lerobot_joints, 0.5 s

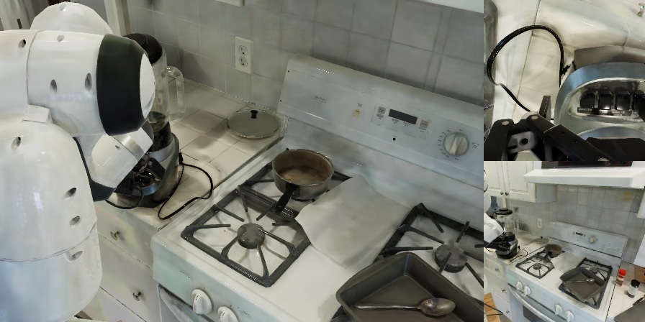R joints 49 11 10 -134 -53 163 69, 299 518 97, 38 25 -89, -62 78 -4, 85. Camera 6 -371 827, 44 67 -60, 84 -55 0
{"j1.pos": 48.8, "j2.pos": 11.0, "j3.pos": 9.9, "j4.pos": -133.5, "j5.pos": -53.4, "j6.pos": 163.5, "j7.pos": 69.2, "grip.pos": 99}

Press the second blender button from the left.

{"j1.pos": 49.6, "j2.pos": 13.7, "j3.pos": 8.8, "j4.pos": -131.7, "j5.pos": -56.2, "j6.pos": 163.7, "j7.pos": 71.6, "grip.pos": 99}
